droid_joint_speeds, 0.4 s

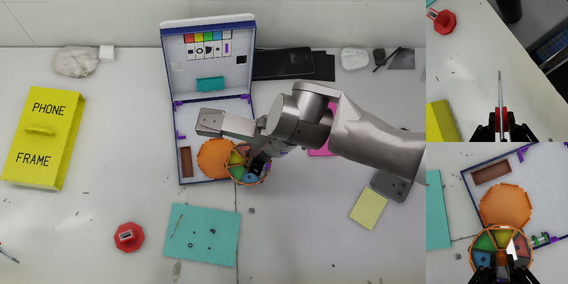R joints 95 38 -112 -103 67 57 20, 390 -84 83, 5 20 -98, 97 -26 0, 15. L joints -46 102 78 -90 -7 -59 -52, 218 442 81, -5 -51 -86, -81 52 -27, 18. Camera 149 -1 863, 34 -1 -94, 0 -100 1

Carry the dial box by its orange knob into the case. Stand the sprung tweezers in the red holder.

[-0.01, -0.43, -0.13, 0.39, 0.14, -0.17, -0.04, 1.00, -0.13, 0.04, 0.05, -0.14, 0.39, -0.15, 0.31, 1.00]
